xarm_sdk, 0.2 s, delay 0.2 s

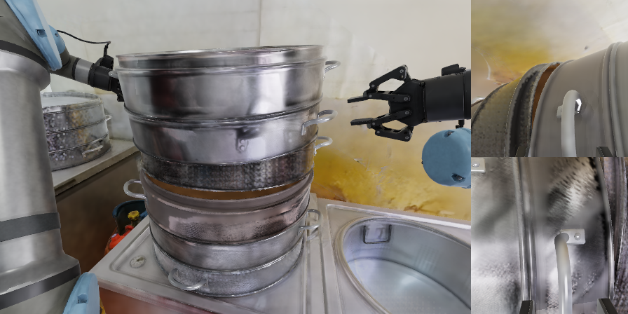R 538 -136 476, 42 86 -29, -5 -30 -95, 43. L 748 523 463, 48 -81 -34, -20 -48 85, 44. Camera 9 -24 581, 88 25 -40, 27 -96 0
right.set_servo_cartesian([538.3, -136.3, 476.3, -107.1, -4.9, -24.8])
right.set_gripper_position(419)
left.set_servo_cartesian([747.8, 522.7, 462.5, 111.9, -23.3, 21.7])
left.set_gripper_position(428)

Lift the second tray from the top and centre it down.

right.set_servo_cartesian([548.6, -117.4, 468.6, -107.1, -4.9, -24.8])
right.set_gripper_position(421)
left.set_servo_cartesian([758.2, 504.2, 457.6, 111.9, -23.3, 21.7])
left.set_gripper_position(425)
